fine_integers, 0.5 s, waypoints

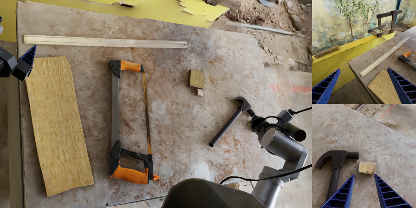R 536 -570 51, 60 -36 -71, -51 -86 0, 45. L 438 313 204, 92 -27 -27, -28 -96 -1, 103. Camera 66 238 861, 42 -38 -83, 15 -87 47
53618,-56987,5073,26335,-7257,10828,4522,43811,31264,20446,23503,-3487,17907,10337

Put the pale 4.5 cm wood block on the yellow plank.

54261,-57995,4805,26362,-7241,10700,4624,43811,31264,20446,23503,-3487,17907,10340
